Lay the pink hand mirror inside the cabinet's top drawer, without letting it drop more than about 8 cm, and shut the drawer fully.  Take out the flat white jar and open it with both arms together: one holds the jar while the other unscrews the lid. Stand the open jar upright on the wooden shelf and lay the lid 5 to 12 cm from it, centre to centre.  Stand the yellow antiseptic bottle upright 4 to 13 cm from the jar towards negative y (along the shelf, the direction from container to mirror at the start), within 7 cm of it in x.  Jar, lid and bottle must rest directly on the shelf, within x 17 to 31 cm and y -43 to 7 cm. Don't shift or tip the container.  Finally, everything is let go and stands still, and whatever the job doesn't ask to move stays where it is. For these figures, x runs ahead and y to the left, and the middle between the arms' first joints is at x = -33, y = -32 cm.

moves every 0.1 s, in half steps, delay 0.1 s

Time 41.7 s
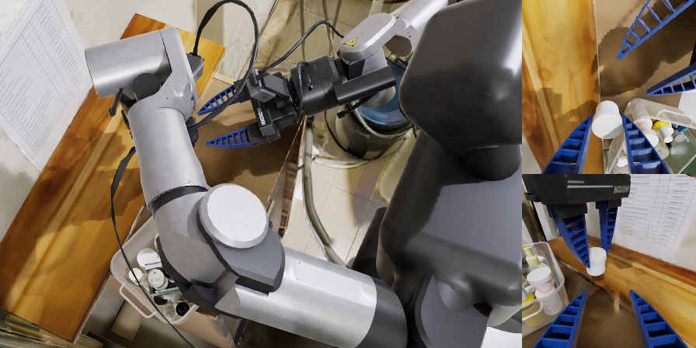C570 R475758363407523472471500596054e592741427 L462753354500600500592499461037e488677296

L504506513501510502490
L503504510500512500490
L506506513500514500490
L506506513500512500490
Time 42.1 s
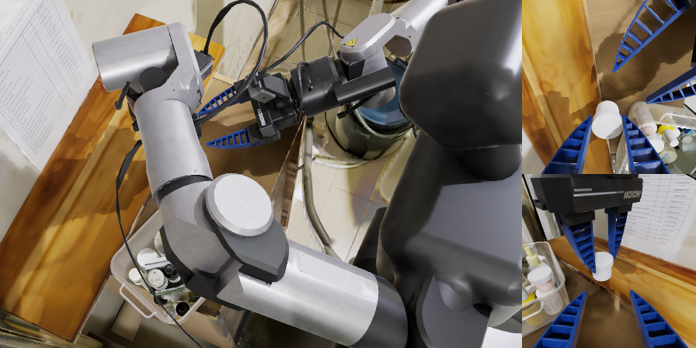C570 R475758363407524472471500596054e592741427 L463755357500600500588500452037e490677299

L507508515500512500490
L504508513500512500490
L501504510500508500490
L499502504
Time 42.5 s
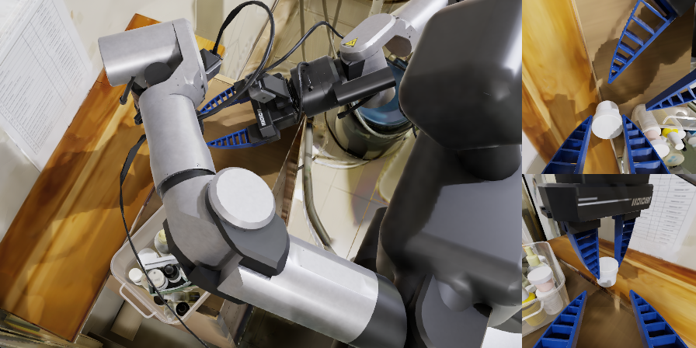C570 R475758363407524472471500596054e592741427 L464756359500600500584500446037e490678301

hold
hold
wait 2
R488502496
R477506493
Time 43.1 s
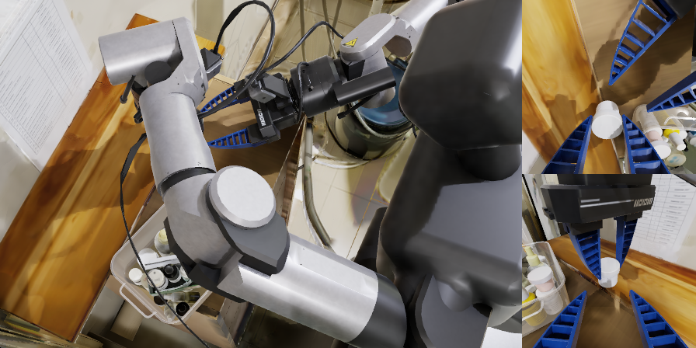C570 R475758363407524472471501596054e591741427 L464756360500600500583500445037e490678301

R460510488
R455512485
R469506489
R476504491
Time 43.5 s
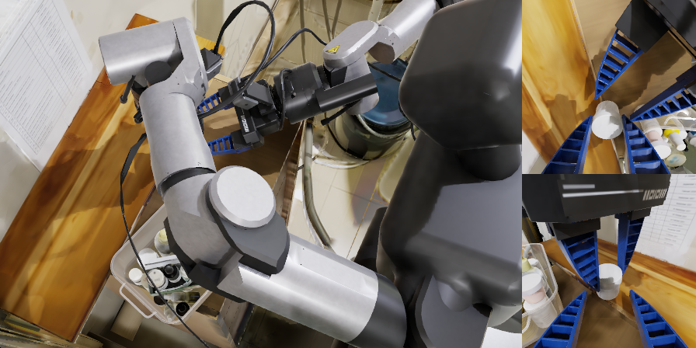C570 R468760361407524472471501596054e585743424 L464756360500600500583500445037e490678301

R474506492
R474504492
R481504494
R491500497500500500460
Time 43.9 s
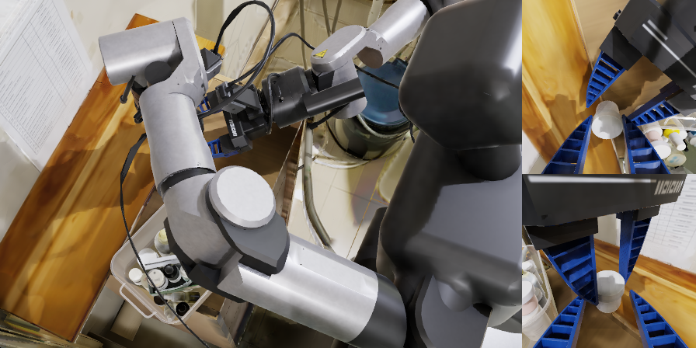C570 R464761360407524472471501596054e581744422 L464756359500600500583500445037e490678301

R497500499500500500460
R500498500500500500460
R500498500500500500468
R500500500502500499468
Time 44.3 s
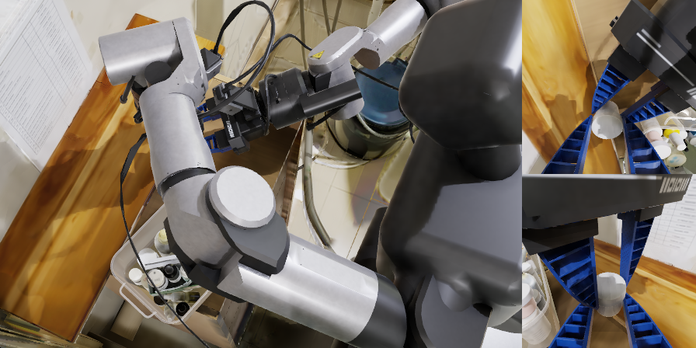C570 R462761359407524472471501596032e580744422 L464756360500600500583500445037e490678301

R500500500503500501468
hold
hold
L500500500500472500490
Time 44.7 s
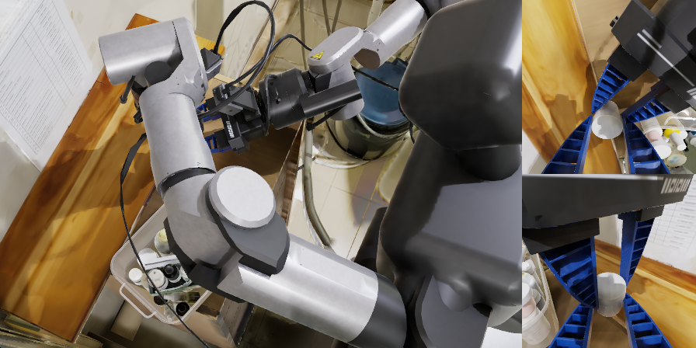C570 R462761359407524472471500596032e579744422 L464756360500600500583500445037e490678301

L500500500500444500490
L500500500500424500490
L500500500500414500490
L500500500501410502490
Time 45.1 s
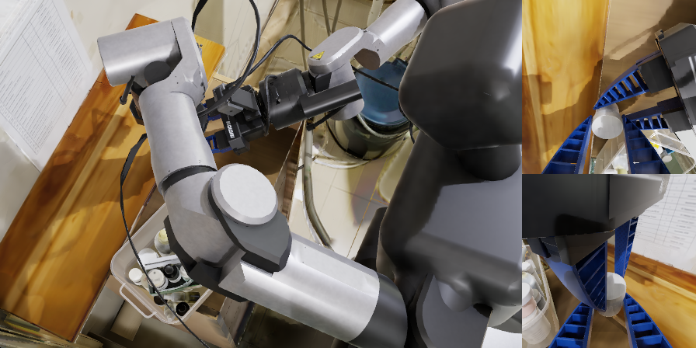C570 R462761359407524472471500596032e580745422 L464756359500600500598500478037e490678302

L500500500501410502490
L500500500500410500490
L500498500500410500490e497510503
L500500500498410501490e496512501
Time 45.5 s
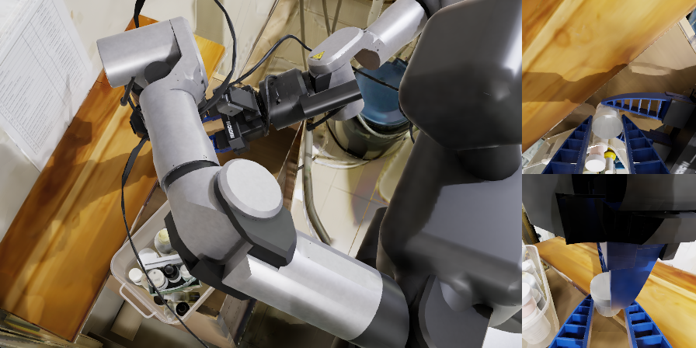C570 R462762359407524472471500596032e580745422 L464756360500600500585500553037e491676302

L501500502499412498490
L501500502500422500490
L500500500500434500490
L500502500500464500490
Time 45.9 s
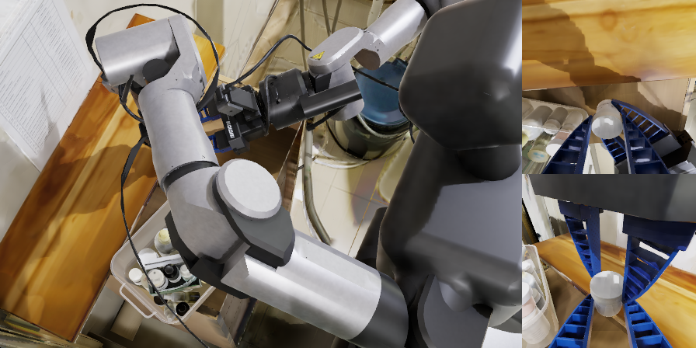C570 R462762359407524472471500596032e580745422 L464756360500600500539500592037e491677303

R499496498 L500502500500490500490
R499496498 L500496500
R499496498 L500490500
L500488500
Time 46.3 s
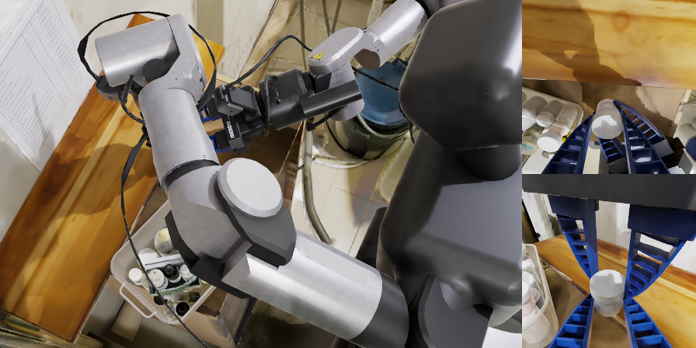C570 R462762359407524472471500596032e580745422 L464755360500600500530500595037e492676303

L500486500
L500484500
L500486500
L501492502
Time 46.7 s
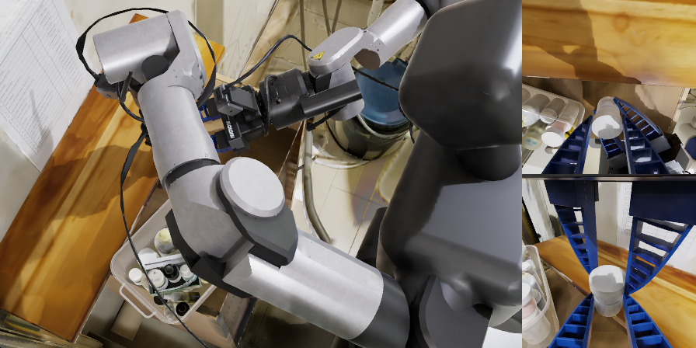C570 R462761359407524472471500596032e580745422 L464753360500600500530500596037e492675303

hold
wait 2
R486502502 L489492493501502502490
R472504503499504498490 L479484486501504504490
R456508502500506500490 L456490470502508506490
